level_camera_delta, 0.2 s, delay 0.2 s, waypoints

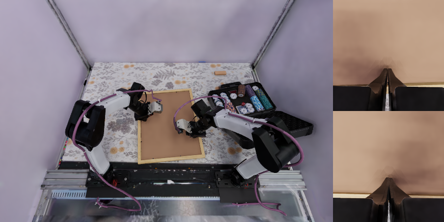R 128 825 330, -45 89 -5, -11 1 99, 1. L -130 826 434, 45 89 1, 5 -2 -100, 2. Camera 854, -1 86 51, 100 2 0

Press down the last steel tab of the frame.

R503482504500500499502 L496479500500500500503
